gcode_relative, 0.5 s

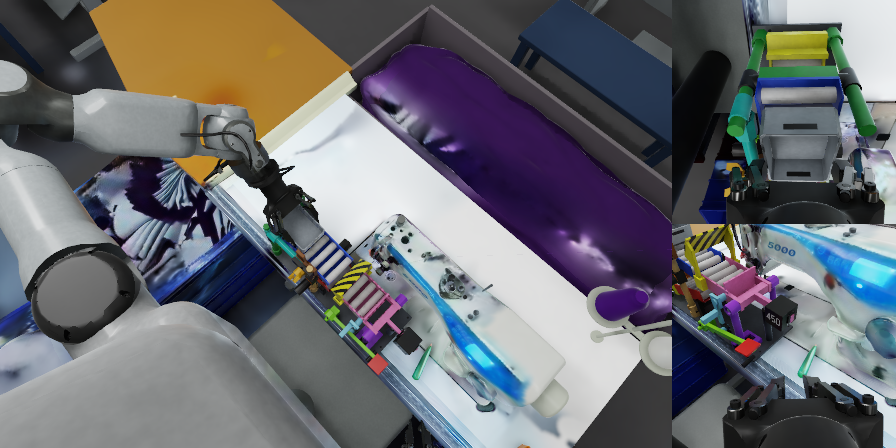R 203 -197 123, 55 51 -66, 68 -74 0, 23. L 306 239 165, 2 -60 -80, 100 3 0, 68. Camera 137 -34 1086, 24 25 -94, 73 -69 0

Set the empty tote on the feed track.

T1 G91 G1 X0.0 Y0.0 Z0.0 A0.0 B0.0 C0.0 S23.4
T2 G91 G1 X-0.7 Y0.0 Z-10.5 A0.0 B0.0 C0.0 S26.9
